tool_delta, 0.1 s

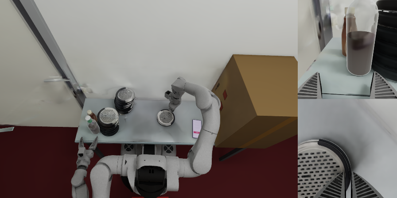R 227 1254 657, 1 100 0, 73 0 69, 11. L -419 1261 421, -6 34 94, 100 1 6, 105. Camera 1295, 2 85 53, 100 -3 0

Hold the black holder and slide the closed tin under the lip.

R500500500500500500498 L498503511500499499515
